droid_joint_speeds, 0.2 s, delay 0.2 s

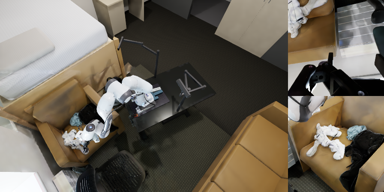R joints 29 37 -11 -109 -10 177 27, 713 246 377, 52 7 -85, -7 100 4, 74. Camera 300 683 1691, -22 -45 -86, -90 44 0

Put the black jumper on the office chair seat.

[-0.52, 0.02, 0.20, -0.15, 0.17, -0.04, -0.10, 0.25]
